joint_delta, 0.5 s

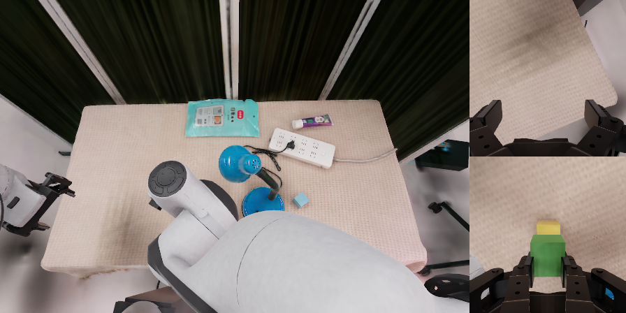R joints 31 10 19 -139 -6 148 -58, 311 128 109, 0 -1 -100, 93 -38 0, 25. L joints 20 -32 19 -161 13 130 95, 270 459 217, 0 0 -100, -93 38 0, 83. Camera 187 -4 840, 40 6 -92, 10 -99 -2

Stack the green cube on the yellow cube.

R503541496506467532527476 L499500500502498498500501
